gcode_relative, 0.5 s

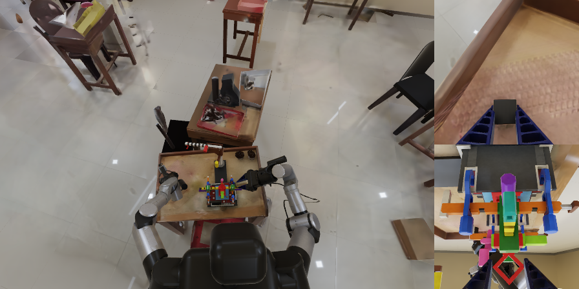R 430 -99 192, 1 70 -71, -100 1 -1, 32. L 576 363 33, 61 37 -70, 52 -86 0, 21. Camera 51 19 1338, 50 -1 -87, -4 -100 -2

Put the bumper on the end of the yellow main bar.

T2 G91 G1 X-1.3 Y-0.3 Z38.1 A0.1 B0.0 C0.1 S0.0
